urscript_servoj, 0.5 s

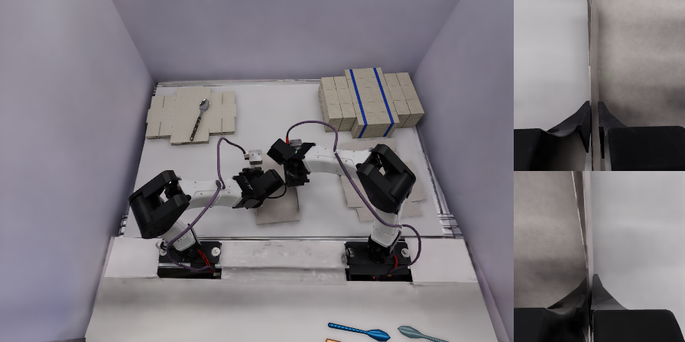R joints 51 107 69 -40 18 43, 245 -53 27, 34 -5 -94, 8 -99 8, 2. L joints -60 87 41 -18 -43 -55, 231 97 50, 74 6 -67, 9 -100 0, 9. Camera -195 47 964, 46 4 -88, 1 -100 -4
servoj([0.8818, 1.8752, 1.2003, -0.6980, 0.3080, 0.7474]) # right
rq_move(250) # right
servoj([-1.0418, 1.5157, 0.7151, -0.3226, -0.7424, -0.9534]) # left
rq_move(230) # left

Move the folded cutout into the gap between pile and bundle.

servoj([0.8817, 1.8420, 1.2227, -0.7189, 0.3127, 0.7558]) # right
rq_move(255) # right
servoj([-1.0402, 1.5305, 0.6939, -0.3044, -0.7480, -0.9588]) # left
rq_move(255) # left
